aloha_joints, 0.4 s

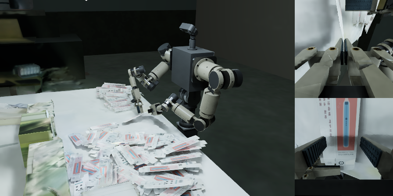R joints 146 -101 43 74 56 -102 -119, 350 -111 58, -13 38 -92, 2 -92 -39, 63. L joints -91 -103 150 -99 -29 56 -61, 278 -93 68, -1 -90 -43, 12 -43 90, 1. Camera 944 1677 861, -32 -88 -34, -94 34 0
[-1.596, -1.803, 2.624, -1.730, -0.508, 0.979, -1.068, 0.02, 2.552, -1.765, 0.747, 1.296, 0.981, -1.782, -2.068, 0.83]

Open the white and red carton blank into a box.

[-1.596, -1.803, 2.624, -1.730, -0.508, 0.979, -1.068, 0.00, 2.540, -1.767, 0.738, 1.293, 0.971, -1.770, -2.072, 0.85]
